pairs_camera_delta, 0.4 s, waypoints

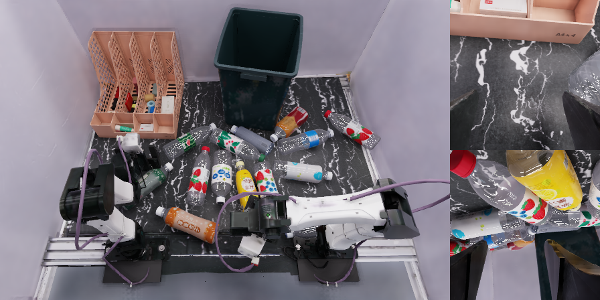R 123 175 838, 3 16 99, -93 -36 9, 59. L -302 13 1051, 5 -65 76, 99 -5 -11, 89. Camera 954, -2 -51 -86

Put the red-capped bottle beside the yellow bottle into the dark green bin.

R: position x=+14 y=+29 z=-20 rotation rx=-3.4 ry=+6.2 rz=-30.7 grip=-1 | L: position x=+0 y=+0 z=+0
